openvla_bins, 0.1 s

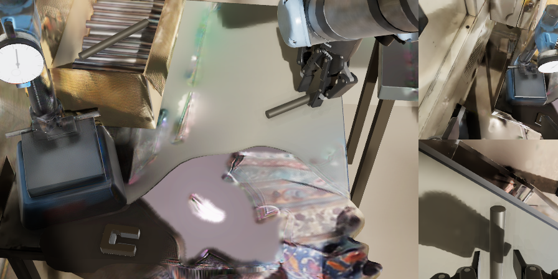R 184 -82 1148, -26 70 67, 47 69 -55, 39. L -338 -58 607, -12 19 97, 96 -24 16, 88. Camera 867, 0 -62 -78

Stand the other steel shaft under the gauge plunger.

128 128 128 128 128 128 102 128 128 128 128 128 128 255
